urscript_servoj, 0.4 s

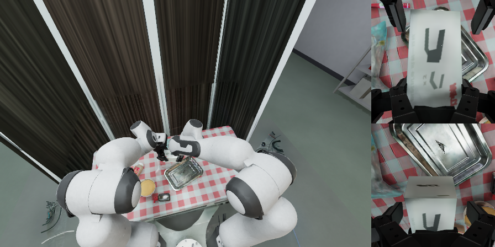R joints 16 -3 13 -138 28 144 59, 446 32 213, 5 32 -95, -99 11 -1, 85. L joints -6 -3 -3 -140 -35 132 66, 458 106 195, -4 -42 -91, -100 9 1, 57. Camera -117 9 1115, 68 -4 -73, -7 -100 -1
servoj([0.2749, -0.0463, 0.2240, -2.4127, 0.4826, 2.5143, 1.0229]) # right
rq_move(0) # right
servoj([-0.0993, -0.0492, -0.0500, -2.4367, -0.6051, 2.3093, 1.1555]) # left
rq_move(85) # left

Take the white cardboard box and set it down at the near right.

servoj([0.2817, 0.0038, 0.2291, -2.3988, 0.5148, 2.5449, 0.9924]) # right
rq_move(204) # left
